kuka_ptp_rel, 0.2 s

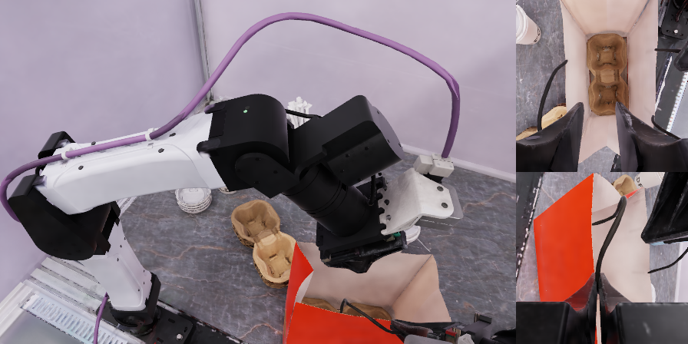R joints 72 40 64 -55 -5 -44, 70 -105 309, 18 85 -50, 80 17 57, 3. L joints -67 89 105 -63 4 7, 142 -41 321, 21 -66 -72, -96 -27 -3, 31. Camera -119 -2 733, 61 27 -74, 41 -91 0

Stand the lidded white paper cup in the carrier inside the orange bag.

R: PTP_REL {A1 0.62, A2 -0.01, A3 -0.01, A4 0.04, A5 0.77, A6 0.48}
R: GRIP(0.0)
L: PTP_REL {A1 4.97, A2 0.74, A3 1.98, A4 0.14, A5 2.99, A6 2.27}
L: GRIP(30.2)
